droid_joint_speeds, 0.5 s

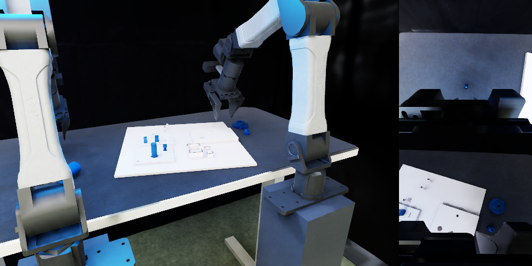R joints -1 98 72 -35 -1 -2, 384 -254 84, 49 1 -87, 2 -100 0, 57. L joints 1 118 93 -36 0 0, 475 264 63, 50 1 -87, 3 -100 0, 38. Camera -364 195 344, 85 -40 -35, -43 -90 -1

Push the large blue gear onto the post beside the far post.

[-0.25, 0.18, 0.17, 0.00, 0.01, 0.02, 0.22, 0.00, 0.00, 0.00, 0.00, 0.00, 0.00, 0.49]
